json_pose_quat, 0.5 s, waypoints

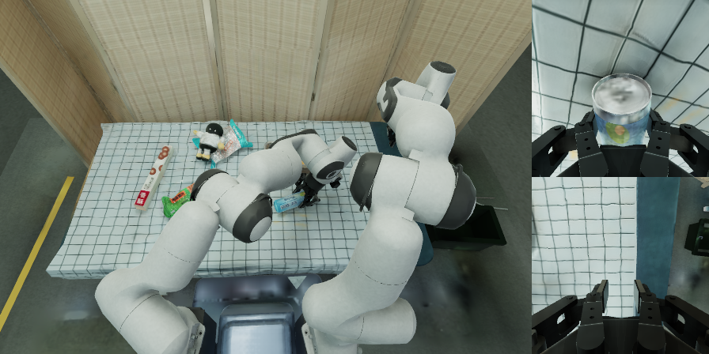R 587 -526 240, 0 0 -100, 3 -100 0, 30. L 469 -177 27, -16 43 -89, -94 -35 0, 50. Camera -110 -26 1099, 54 -1 -84, -1 -100 1
{"right": {"position": [0.587, -0.526, 0.240], "rotation": [0.001, 1.000, 0.015, -0.002], "gripper": 0.030}, "left": {"position": [0.469, -0.177, 0.027], "rotation": [0.136, -0.799, 0.552, 0.197], "gripper": 0.050}}

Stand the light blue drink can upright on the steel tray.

{"left": {"position": [0.485, -0.171, 0.117], "rotation": [0.099, -0.806, 0.564, 0.149], "gripper": 0.010}}
